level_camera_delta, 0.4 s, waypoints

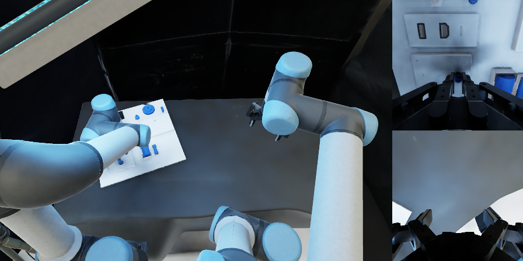R 226 668 434, -1 100 1, 80 1 -61, 85. L -325 934 509, 3 99 -12, 94 1 35, 11. Camera 982, 0 84 55, 100 0 0

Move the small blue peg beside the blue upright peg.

R500500500500500500501 L502502497512500504489
